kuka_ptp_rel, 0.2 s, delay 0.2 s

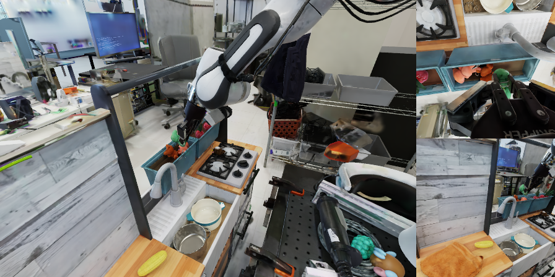R joints -31 42 22 -107 -5 166 -12, 706 -100 241, 35 13 -93, -2 99 13, 22. Camera 306 434 644, 41 -75 -52, -88 -48 0

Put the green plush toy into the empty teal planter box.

PTP_REL {A1 1.36, A2 3.82, A3 -0.87, A4 2.20, A5 -0.70, A6 1.74, A7 0.37}
GRIP(0.0)
